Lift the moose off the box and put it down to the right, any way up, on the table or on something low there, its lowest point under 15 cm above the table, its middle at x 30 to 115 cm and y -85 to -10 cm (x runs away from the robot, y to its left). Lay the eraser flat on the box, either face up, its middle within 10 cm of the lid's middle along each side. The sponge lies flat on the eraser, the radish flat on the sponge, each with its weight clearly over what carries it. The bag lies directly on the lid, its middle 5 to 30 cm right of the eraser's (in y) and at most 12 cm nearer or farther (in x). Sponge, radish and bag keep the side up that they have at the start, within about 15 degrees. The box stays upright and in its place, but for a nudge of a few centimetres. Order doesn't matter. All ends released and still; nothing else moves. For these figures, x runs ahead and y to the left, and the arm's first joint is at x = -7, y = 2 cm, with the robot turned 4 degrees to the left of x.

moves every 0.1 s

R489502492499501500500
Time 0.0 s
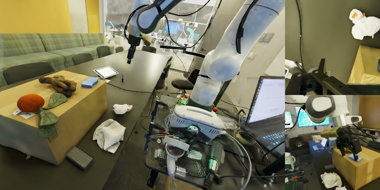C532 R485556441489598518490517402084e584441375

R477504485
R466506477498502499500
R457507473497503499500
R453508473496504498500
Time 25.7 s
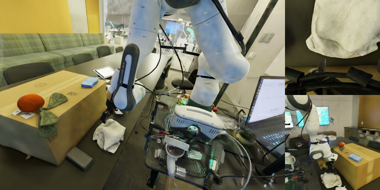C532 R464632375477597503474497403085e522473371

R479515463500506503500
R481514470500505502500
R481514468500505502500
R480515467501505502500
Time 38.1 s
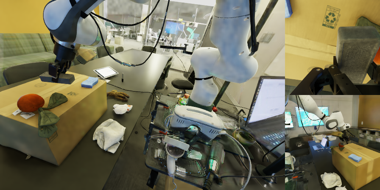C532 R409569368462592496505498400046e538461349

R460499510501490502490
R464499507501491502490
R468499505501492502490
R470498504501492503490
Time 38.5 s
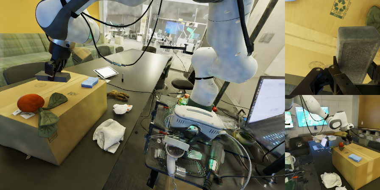C532 R402570371463593495511499401046e532466351

R473498503500493503490
R475498504500493503490
R476498504500493502490
R477497504500494502490
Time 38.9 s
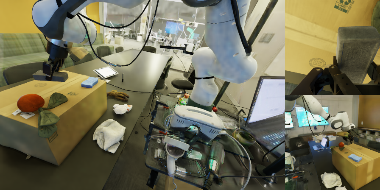C532 R398570373463593495514500401046e530468351

R478497503500494502490
R481497502500494502490
R483497501500495503490
R485497500499495503490
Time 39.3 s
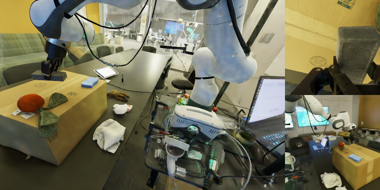C532 R396570373463593495515500401046e528469352

R486496500499496503490
R487496500499496503490
R487496500500496502490
R489497501500496502490
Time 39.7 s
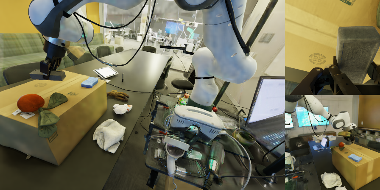C532 R394570373462592493517500401046e528470353

R492498500
R496500500
hold
hold
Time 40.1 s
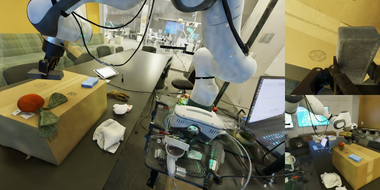C532 R393569374461592493519500402046e526471353

hold
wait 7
R502507500
R502516500
R503524500
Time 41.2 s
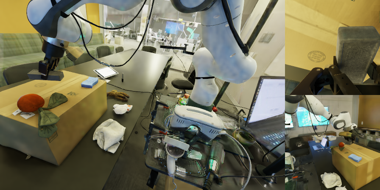C532 R393570373461592492519500402046e526471353

R502531501
R501534503
R500533504
R500524505
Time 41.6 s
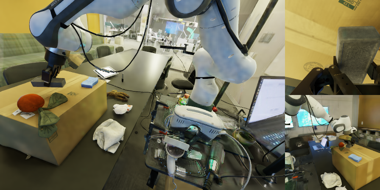C532 R394580372463592491519499402046e523475353

R499520504
R499517504
R499516503
R499513503
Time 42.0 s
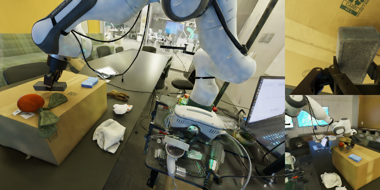C532 R394585373463592491519499402046e522477353

R499512504
R498511503
R498511503
R498511503
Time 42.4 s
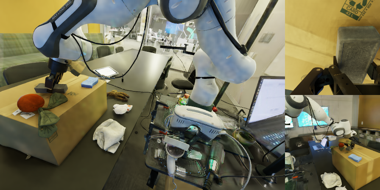C532 R394588373463592491519499402046e521478354

R498512504
R498510504
R497507504
R497504504
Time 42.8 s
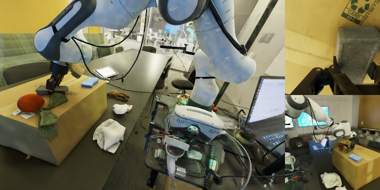C532 R395591373463593491519499402046e520479354

R497502503
R497501503
R497501503501501502539
R498502502501501502539
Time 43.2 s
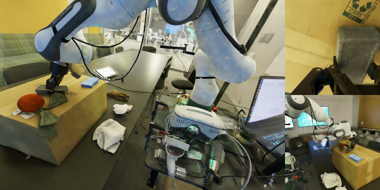C532 R394590373462592492519499402046e520479354

R499502502501501501539
R500502501500500500531
R501501500500500500523
R501500500500500500515
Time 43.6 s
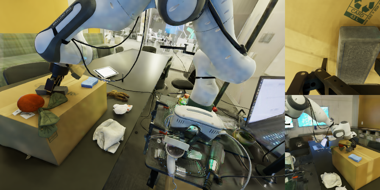C532 R394591374461592493519500402081e520480354

R500499500500500500507
hold
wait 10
R501491499501496499500
R501482499502492498500
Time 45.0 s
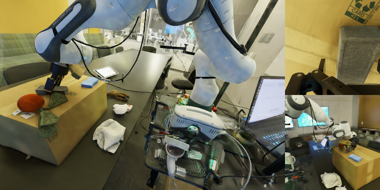C532 R393591374461592493520501402085e520479354

R502468500504485496500
R503456501505480493500
R507453506506477492500
R511455511506475492500
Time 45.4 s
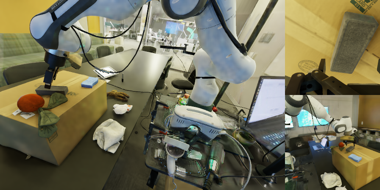C532 R393580373467594490538504408085e522475356

R518468520507475492500
R524480526507475491500
R530493533508475491500
R533501536508475491500
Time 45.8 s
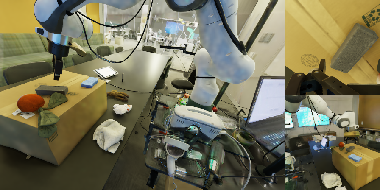C532 R399573380476596489561506421085e525471361

R527504527506482494500
R530505526505482494500
R534506527505481493500
R531504520504484493500
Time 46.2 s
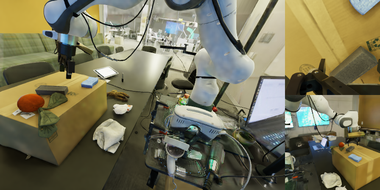C532 R405575389482598491575507434085e525470365

R533503524505483493500
R536502528505481493500
R531502522504485494500
R534502525504484494500
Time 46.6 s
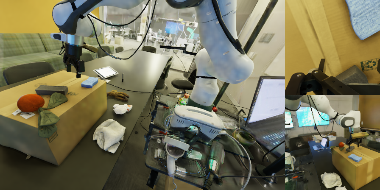C532 R412577397488599493585506448085e526469368

R535502526505482493500
R532502522504485494500
R530501521504486494500
R528501519504487495500
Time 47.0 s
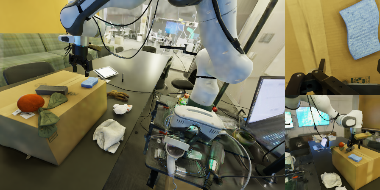C532 R417578404493600495592505461085e527467370

R527501517504487495500
R525500515503489495500
R522499511502492496500
R519499510502493496500
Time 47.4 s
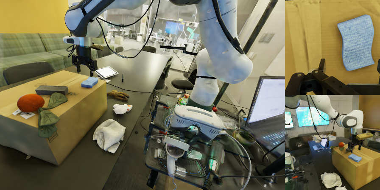C532 R422579409496600498596503473085e528466371

R518498509502494496500
R517499508502495497500
R517499508501495497500
R517499508501495497500
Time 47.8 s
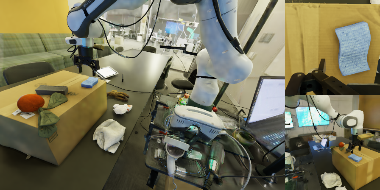C532 R424579411498600499598502478085e529466372

R516498508502496497500
R514497506501497497500
R512497503501499498500
R511497502
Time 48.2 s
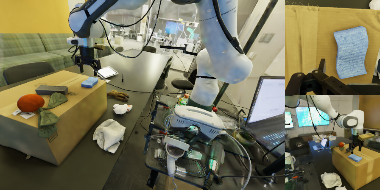C532 R426579412498600500598502481085e529466372

R511497502
R510497502
R510497502
R508498501
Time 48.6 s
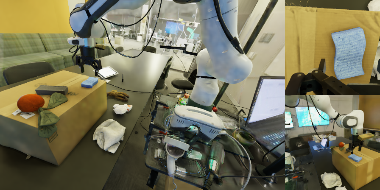C532 R427579413499600500598501482085e530465372

R506498501
R503499500
hold
hold
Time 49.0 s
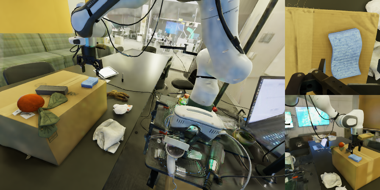C532 R428578413500600500598500482085e531464373

hold
hold
hold
hold
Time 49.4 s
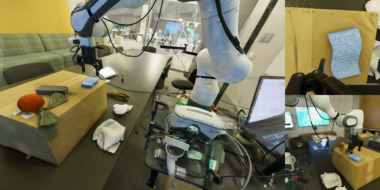C532 R428579413500600500598500481085e531464373

hold
R498509498
R497518495500499499500
R497525495
R496529497
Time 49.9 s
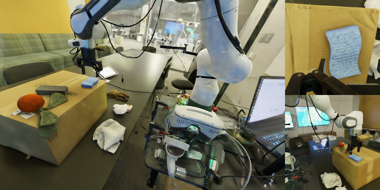C532 R429582411502600499598498482085e530465373

R494528500
R493522502
R492518503
R492515503
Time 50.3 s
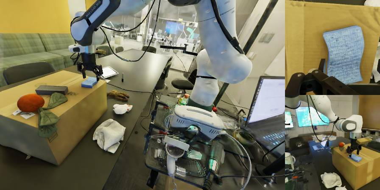C532 R430587410503600500598497482085e528467373

R492514502501500503500
R492514502500500503500
R492515502
R493514502
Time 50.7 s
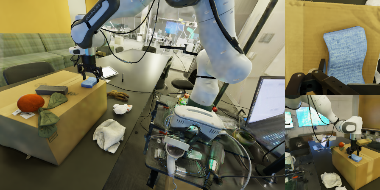C532 R429590410503600500598497482085e527468373

R493511502
R492509502
R492507501500500503500
R492506501500500503500
